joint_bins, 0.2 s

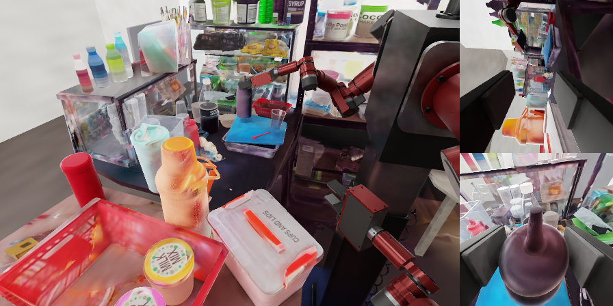R joints 127 -82 47 99 -17 -75 -125, 552 -351 258, 91 -6 -41, -11 -99 -11, 58. L joints -56 -45 154 -116 149 36 -52, 182 162 157, 60 -80 1, -3 -4 -100, 43. Camera 307 770 675, 22 -79 -57, -96 -26 -1

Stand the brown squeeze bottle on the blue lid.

110 130 131 150 114 113 136 158 128 128 128 128 128 128 128 136
